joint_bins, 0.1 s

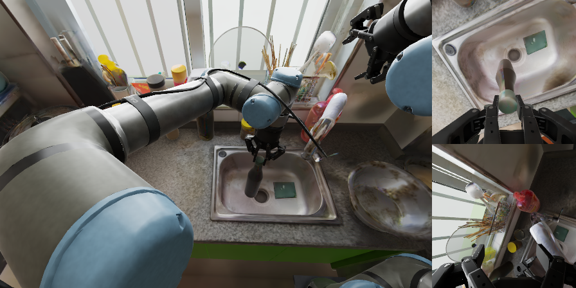R joints -68 -67 -101 -65 78 87, 494 -318 489, 62 0 -78, -74 -34 -58, 87. L joints -124 -113 -84 -85 89 -12, 409 -133 160, -16 7 -98, -38 -93 0, 32. Camera 21 -3 747, 61 4 -79, 4 -100 -2

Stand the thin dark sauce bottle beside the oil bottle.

128 128 128 128 128 128 254 131 132 133 119 129 131 0
